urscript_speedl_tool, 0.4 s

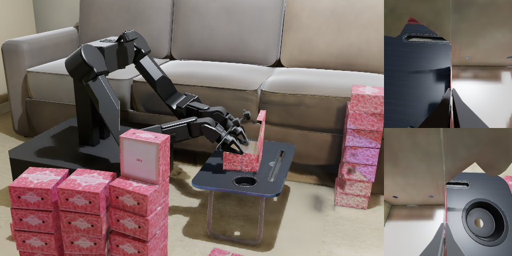R 196 694 1619, 80 57 -21, -26 1 -97, 2. L 233 709 1752, 69 70 -17, -24 0 -97, 2. Camera 1029, 0 34 94, 100 0 0

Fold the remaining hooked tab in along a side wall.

speedl(in_tool([0.004, -0.003, -0.004, 0.00, 0.00, 0.00]), a=5) # right
rq_move(255) # right
speedl(in_tool([0.000, 0.000, 0.000, 0.00, 0.00, 0.00]), a=5) # left
rq_move(214) # left
